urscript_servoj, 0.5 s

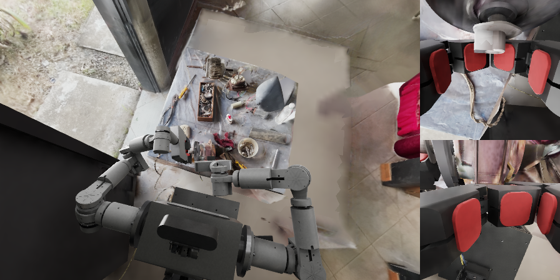R joints 10 108 154 87 86 -56 -88, 348 28 118, 21 15 -97, 28 -96 -9, 0. L joints -133 -91 145 -108 -43 118 -6, 391 164 73, 4 -15 -99, -96 -27 0, 1. Camera 128 -36 1303, 30 7 -95, 23 -97 0
servoj([0.1799, 1.8836, 2.6939, 1.5230, 1.5063, -0.9836, -1.5400]) # right
rq_move(255) # right
servoj([-2.3138, -1.5882, 2.5373, -1.8854, -0.7473, 2.0674, -0.1003]) # left
rq_move(252) # left

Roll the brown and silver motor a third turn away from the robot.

servoj([0.2416, 1.8701, 2.6910, 1.5612, 1.5395, -0.9580, -1.5441]) # right
servoj([-2.2971, -1.6054, 2.5612, -1.9294, -0.7359, 2.0882, -0.1720]) # left
rq_move(255) # left
